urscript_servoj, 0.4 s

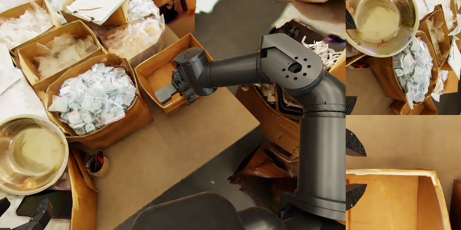R joints 67 -155 -49 -90 -38 34 49, 538 -154 82, 11 -3 -99, 96 27 9, 44. L joints 87 37 134 -152 129 55 -1, 262 329 370, 77 -22 -60, -28 -96 0, 94. Camera 130 -26 854, 41 -6 -91, -30 -95 -8
servoj([1.1758, -2.7063, -0.8601, -1.5711, -0.6603, 0.5911, 0.8627]) # right
rq_move(135) # right
servoj([1.5124, 0.6416, 2.3448, -2.6481, 2.2491, 0.9679, -0.0215]) # left
rq_move(0) # left

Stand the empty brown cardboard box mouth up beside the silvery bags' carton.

servoj([0.9819, -2.5676, -0.8523, -1.8710, -0.7047, 0.7043, 0.8634]) # right
rq_move(134) # right
